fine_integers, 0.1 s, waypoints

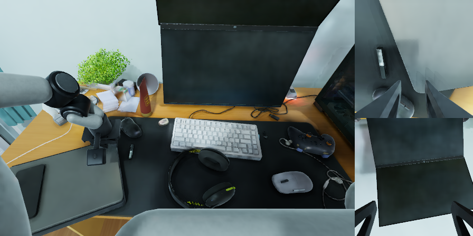R 243 -249 421, 92 14 -36, -10 99 13, 89. L 414 275 67, 13 0 -99, -11 99 -2, 28. Base. Camera 64 59 533, 72 0 -70, 0 -100 0
24341,-24946,42088,-101,19480,1950,8940,41442,27505,6713,-1630,30041,-160,2837,0,0,0

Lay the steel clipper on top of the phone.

24340,-24947,42089,-101,19479,1950,8926,42271,24856,6749,-2124,30155,-37,2757,0,0,3
